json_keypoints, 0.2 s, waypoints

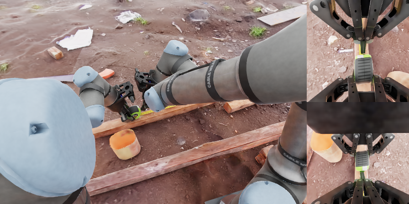R 486 -74 110, -3 43 -90, 100 5 0, 0. L 484 -15 76, 4 -41 -91, -100 -5 -2, 36. Camera -16 9 768, 62 -16 -77, -26 -97 -1
{"right": {"points": [489.2, -126.5, 217.9, 475.8, -74.9, 109.9, 495.9, -73.8, 109.8]}, "left": {"points": [480.0, 33.8, 185.7, 456.5, -16.6, 75.8, 512.4, -14.0, 76.9]}}

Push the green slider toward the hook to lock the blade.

{"right": {"points": [490.3, -123.2, 214.0, 477.1, -71.9, 105.8, 497.1, -70.8, 105.8]}, "left": {"points": [480.1, 33.9, 185.8, 474.6, -15.6, 76.2, 494.7, -14.7, 76.6]}}
